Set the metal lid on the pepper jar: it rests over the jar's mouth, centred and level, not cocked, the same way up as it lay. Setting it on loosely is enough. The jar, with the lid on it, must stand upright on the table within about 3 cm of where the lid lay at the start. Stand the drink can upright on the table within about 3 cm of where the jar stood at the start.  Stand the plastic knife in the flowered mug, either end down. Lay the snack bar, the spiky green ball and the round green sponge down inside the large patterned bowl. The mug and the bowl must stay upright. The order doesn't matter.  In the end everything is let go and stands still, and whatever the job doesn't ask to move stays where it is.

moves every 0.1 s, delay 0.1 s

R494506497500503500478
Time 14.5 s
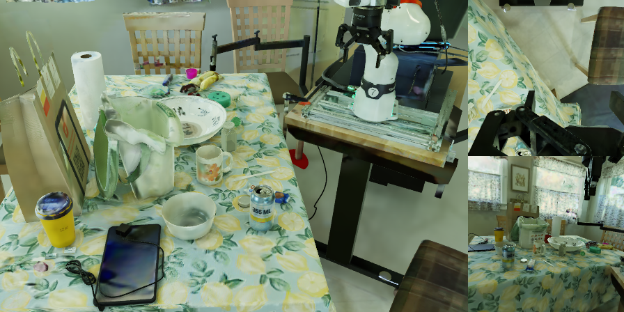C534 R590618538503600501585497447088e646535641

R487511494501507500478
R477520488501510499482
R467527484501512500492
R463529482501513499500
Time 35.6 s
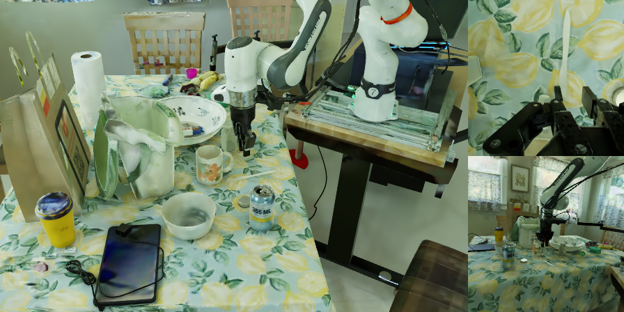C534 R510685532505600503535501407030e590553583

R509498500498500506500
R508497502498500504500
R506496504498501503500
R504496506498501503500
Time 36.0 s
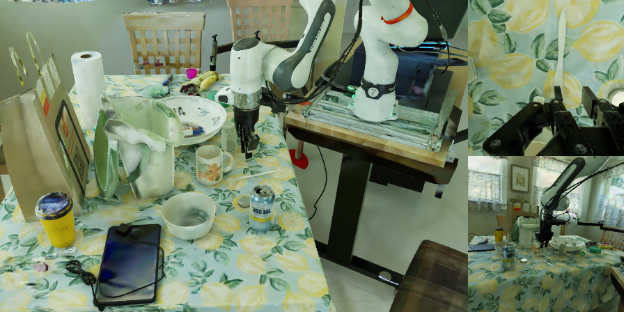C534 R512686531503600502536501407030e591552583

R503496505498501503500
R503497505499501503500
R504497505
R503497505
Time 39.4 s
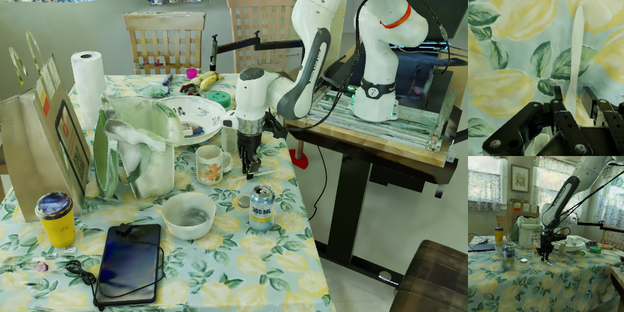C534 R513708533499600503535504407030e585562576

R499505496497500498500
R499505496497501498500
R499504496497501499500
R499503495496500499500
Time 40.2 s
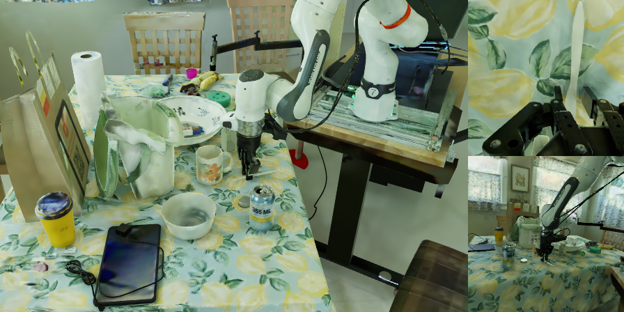C534 R512709533499600503535503406030e584563576

R500503498
R500502498
R500502499
R500502499
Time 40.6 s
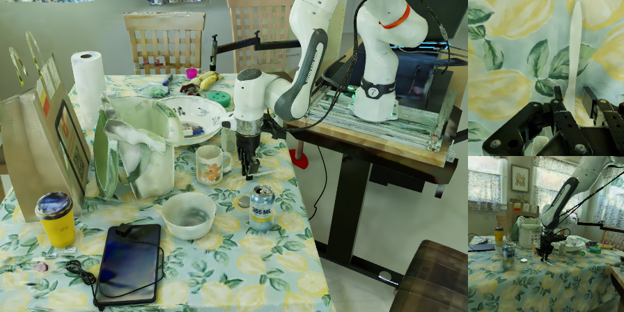C534 R512709532500600500535500406030e583563577

R500502499
R500502499
R500502500
R501502500
R501502500
R501502500
R501502500
R501503500
R501504500
R501504500500500500470
R501503500500500500470
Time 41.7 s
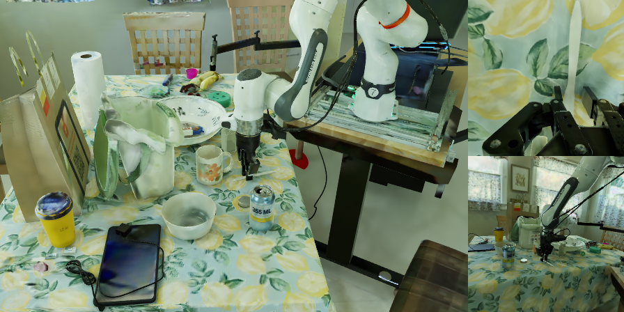C534 R512709532500600500535500406029e583563577

R501504500501500500473
R502504501501500500484
R502504502501500500488
R502504502501500500488
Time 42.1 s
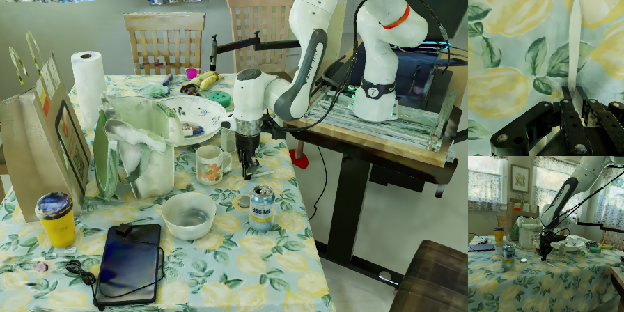C534 R512709532500600500535500406012e584563577

R502504502501500500488
R502504502
R502504502
R502504502
R502504502
R502504502
R502504502
R502504502
R502504502
R502504502
R502504502
R502504502
R502504502
R502504502
R502504502
R502504502
R502504502
R502504502
R502496502
R502488502
R501469502501502501490
R501451502500504502490
R498429504499510505490
R498412508499517507490
R505426512500515505490
R505427517501517506490
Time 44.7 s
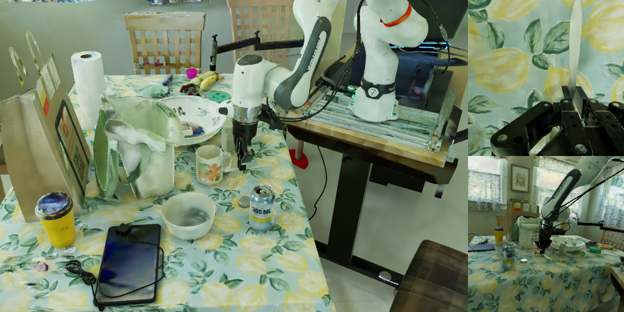C534 R507695529494600497528499404012e588557579

R503429521501520508490
R496429524502524511490
R493427524501526512490
R492430522501526513490
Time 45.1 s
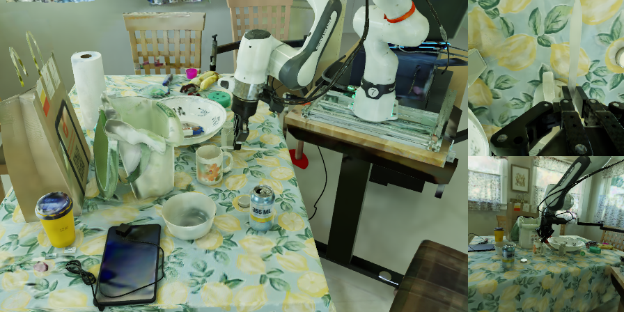C534 R503678532483599498511500401012e596549583

R491436522501526514490
R491444521502525515490
R491451520503525515490
R491459518504525516490
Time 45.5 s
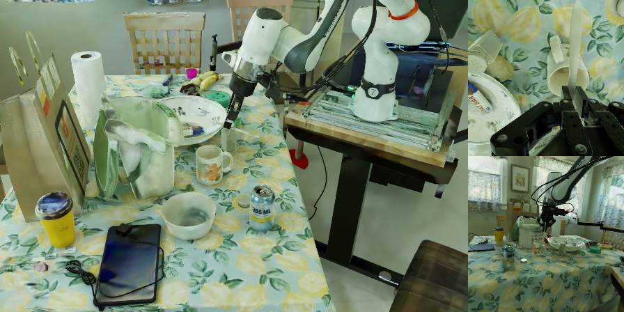C534 R496661535467594504488500401012e603544586

R489464517504524516490
R486469516506524517490
R483472515507524518490
R480477513509523520490
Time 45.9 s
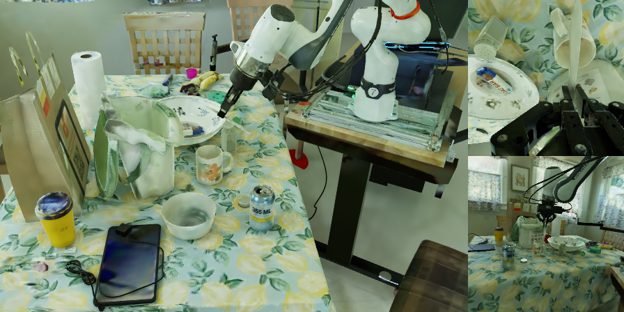C534 R492654537455588515468500405012e607543585

R477482511510523521490
R476487509511523521490
R475489508512522522490
R475491507514522523490
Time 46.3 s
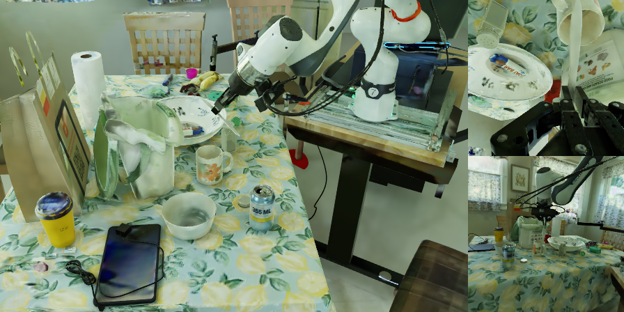C534 R487652538445578532451501413012e608547577

R475493506515521523490
R476496505516520523490
R477498504516519523490
R480502503516518522490
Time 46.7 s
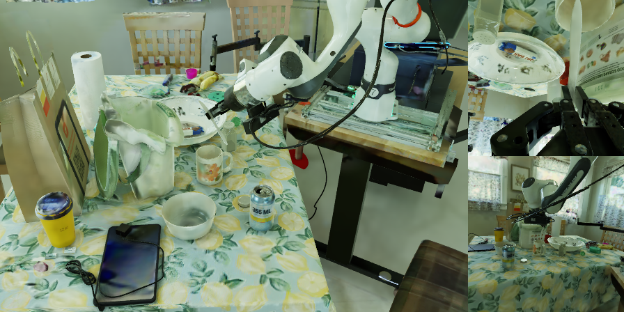C534 R483657538441563551436503423012e608558563

R483505501516517521490
R488512499514516518490
R492518496513515517490
R495520495510512514490
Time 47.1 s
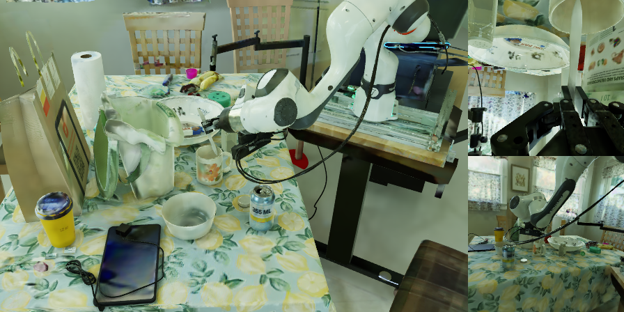C534 R480665538442545568426504433012e606575551

R495518495507509512490
R494508497504507509490
R494500498502506508490
R495495499500506507490
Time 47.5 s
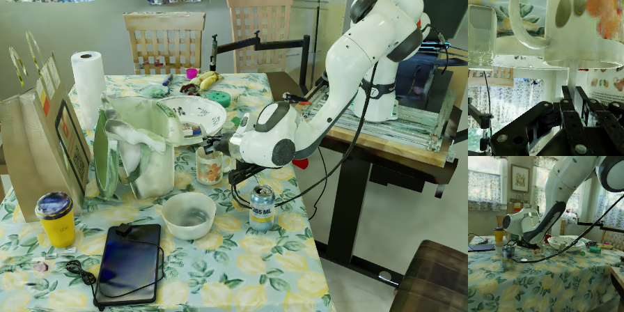C534 R480677536442534574422505437012e604591545

R497492499499506506490
R498488500499506506490
R498487500499505505490
R499486500499505505490
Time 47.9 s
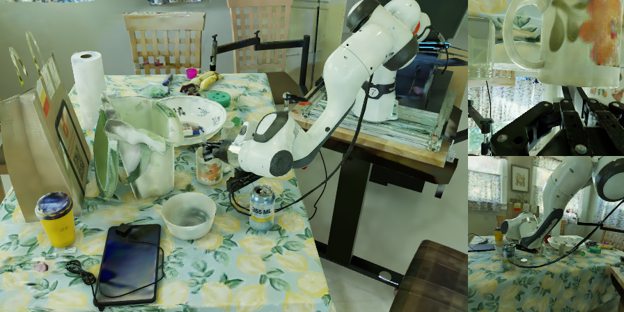C534 R480682536443533575421504438012e603597544

R499487500498505505490
R499487500498505505490
R499487500498505505490
R499490500498504505490
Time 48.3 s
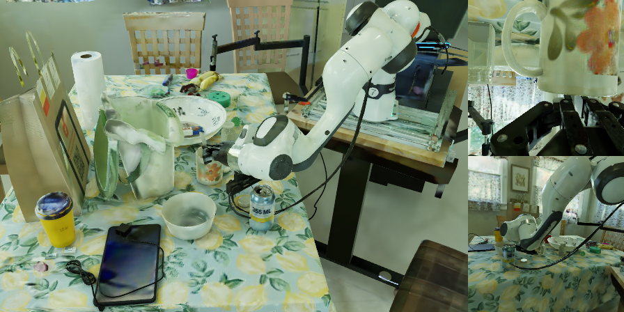C534 R480683535443532576421504439012e602599544

R499490500498504505490
R499490500497504504490
R499490500497504504518
R500490500497503504518
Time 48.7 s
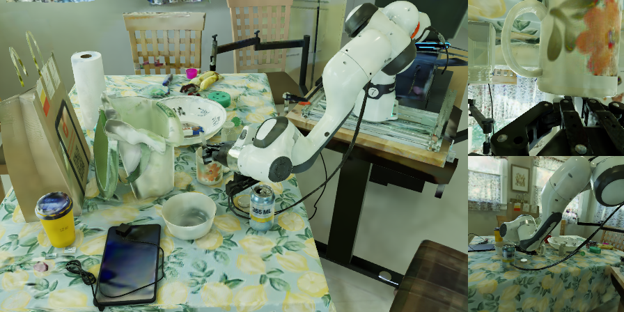C534 R480683535443531576421505439012e602600544

R500490500497503504518
R498486500497503504509
R498484500498503504500
R499485501499502503500
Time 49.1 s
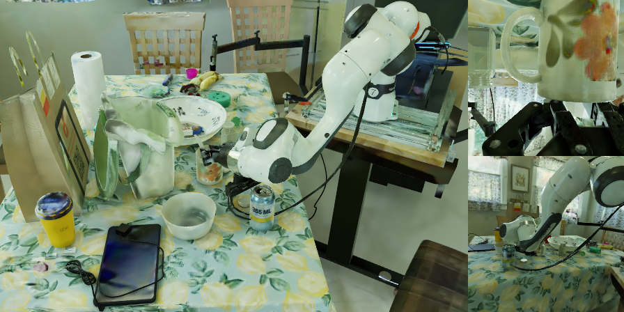C534 R480684535444532576420502440030e601600544

R501488502
R502491502
R502494502
R502497502
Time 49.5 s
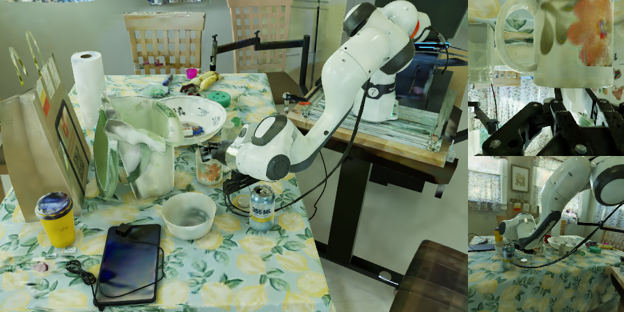C534 R480681535445531577419499442030e601600545

R502499502
R502501502
R502501501
hold
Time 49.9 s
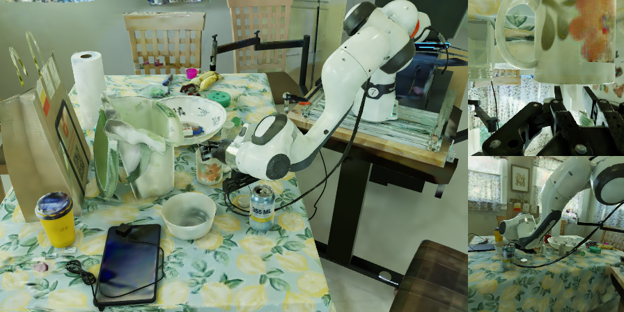C534 R480681535445531577419500442030e601599545

hold
hold
hold
hold
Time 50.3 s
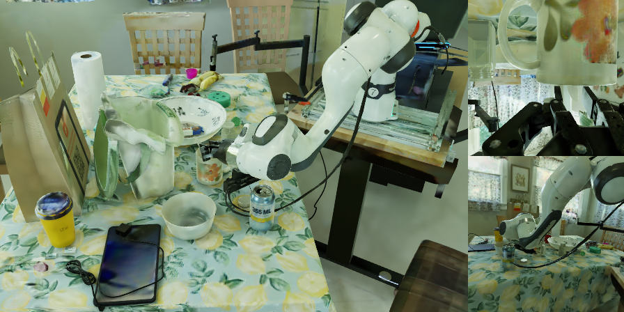C534 R480681535444531577419500442030e601599545

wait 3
R502494495499500499500
R506487490498500498500
R510482485494501496500
R514480483491501493500
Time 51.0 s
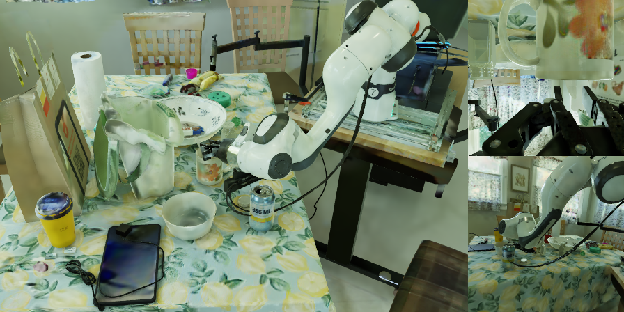C534 R480679534444532577419499441030e602597545

R520485480486502488500
R524491479482502484500
R526498476479502481500
R526504474477501480500
